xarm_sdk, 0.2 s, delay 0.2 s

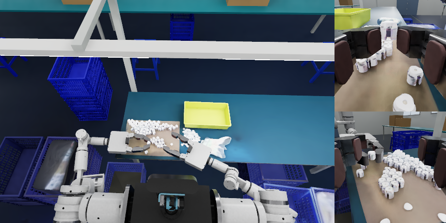R 456 29 142, 46 89 -5, 89 -46 -3, 101. L 464 167 70, 4 -99 -11, -100 -4 -2, 25. Camera -89 2 1332, 55 3 -83, 4 -100 -1
right.set_servo_cartesian([456.4, 29.3, 141.9, -148.9, -86.9, 31.7])
right.set_gripper_position(850)
left.set_servo_cartesian([463.8, 167.4, 69.6, -168.4, -83.6, -99.4])
left.set_gripper_position(212)

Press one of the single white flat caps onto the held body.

right.set_servo_cartesian([446.7, 124.4, 117.0, -156.6, -84.9, 40.1])
right.set_gripper_position(848)
left.set_servo_cartesian([471.0, 264.5, 51.5, -168.4, -80.7, -97.3])
left.set_gripper_position(209)
